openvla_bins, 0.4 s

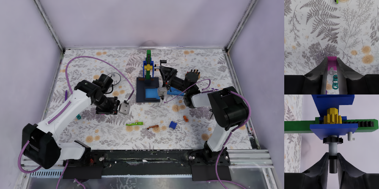R 99 -132 970, -85 -45 29, -1 -53 -85, 16. L -164 85 901, 34 45 82, -18 89 -42, 15. Camera 958, 0 -51 -86

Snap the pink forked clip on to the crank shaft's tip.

128 128 128 128 128 128 1 151 84 110 122 152 78 0
